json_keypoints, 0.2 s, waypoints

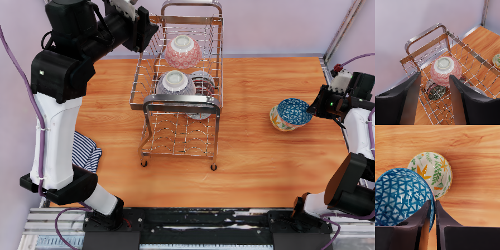R 343 -366 168, 70 18 -70, -2 -96 -26, 4. L 325 139 554, 81 -57 -12, -59 -78 -21, 42. Camera -189 30 962, 51 3 -86, 1 -100 -3
{"right": {"points": [259.4, -387.3, 251.7, 343.1, -354.2, 171.4, 342.7, -377.7, 165.0]}, "left": {"points": [227.4, 207.8, 568.7, 306.3, 114.5, 547.9, 342.8, 163.3, 560.9]}}

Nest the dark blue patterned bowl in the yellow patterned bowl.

{"right": {"points": [276.3, -389.9, 257.4, 363.6, -359.0, 180.4, 363.3, -378.2, 175.0]}, "left": {"points": [227.4, 207.9, 568.7, 306.4, 114.7, 547.9, 342.7, 163.1, 560.8]}}
